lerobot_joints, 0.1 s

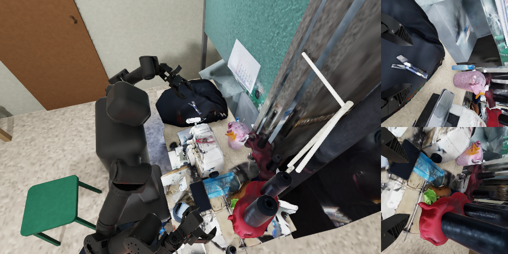R joints 36 -26 -78 -152 -27 70 71, 261 -440 193, 74 31 -59, 39 -92 1, 94. L joints 14 52 38 -144 36 68 -48, 402 298 172, 59 -52 -62, -72 -69 -10, 76. Camera 143 -580 1079, 17 56 -81, 96 -29 0
{"right_j1.pos": 36.5, "right_j2.pos": -26.2, "right_j3.pos": -78.4, "right_j4.pos": -151.8, "right_j5.pos": -27.0, "right_j6.pos": 70.0, "right_j7.pos": 70.9, "right_grip.pos": 100, "left_j1.pos": 14.0, "left_j2.pos": 52.5, "left_j3.pos": 38.5, "left_j4.pos": -143.6, "left_j5.pos": 35.6, "left_j6.pos": 68.0, "left_j7.pos": -48.1, "left_grip.pos": 80}

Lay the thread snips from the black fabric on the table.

{"right_j1.pos": 36.5, "right_j2.pos": -26.2, "right_j3.pos": -78.4, "right_j4.pos": -151.8, "right_j5.pos": -27.0, "right_j6.pos": 70.0, "right_j7.pos": 70.9, "right_grip.pos": 100, "left_j1.pos": 5.2, "left_j2.pos": 67.8, "left_j3.pos": 25.0, "left_j4.pos": -134.3, "left_j5.pos": 38.4, "left_j6.pos": 62.6, "left_j7.pos": -52.2, "left_grip.pos": 67}
